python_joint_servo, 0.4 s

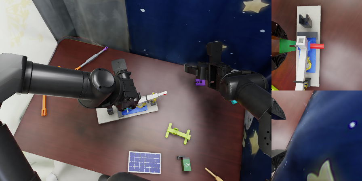R joints -117 -20 152 -77 -138 9 8, 658 -121 93, 52 42 -74, 47 -87 -15, 60. L joints -134 34 -134 -123 -156 -7 59, 376 110 139, 1 0 -100, 47 -88 0, 25. Camera 148 14 969, 35 9 -93, 26 -97 0
right.servo_j([-2.044, -0.354, 2.647, -1.341, -2.403, 0.159, 0.137])
right.gripper.move(0.060)
left.servo_j([-2.344, 0.591, -2.340, -2.146, -2.723, -0.130, 1.026])
left.gripper.move(0.025)

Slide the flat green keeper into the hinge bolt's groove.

right.servo_j([-2.085, -0.298, 2.678, -1.291, -2.609, 0.486, -0.115])
right.gripper.move(0.061)
left.servo_j([-2.344, 0.591, -2.340, -2.148, -2.723, -0.131, 1.028])
left.gripper.move(0.000)
